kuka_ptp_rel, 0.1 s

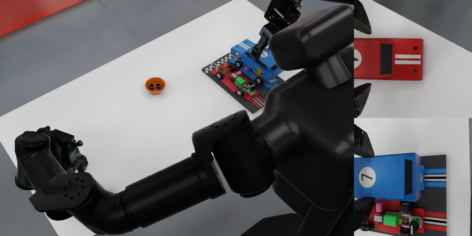R joints -69 -63 76 -88 56 -59 45, 467 -345 97, 22 1 -98, -4 100 0, 64. L joints -50 64 -56 -67 141 58 62, 412 454 48, 0 0 -100, 50 -87 0, 84. Camera -280 566 1170, 51 -36 -78, -59 -81 -1

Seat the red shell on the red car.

R: PTP_REL {A1 0.64, A2 0.44, A3 0.27, A4 0.55, A5 1.23, A6 0.60, A7 -1.05}
R: GRIP(52.1)
L: PTP_REL {A1 -0.04, A2 -0.12, A3 -0.03, A4 0.21, A5 -0.09, A6 0.07, A7 -0.05}
L: GRIP(83.6)
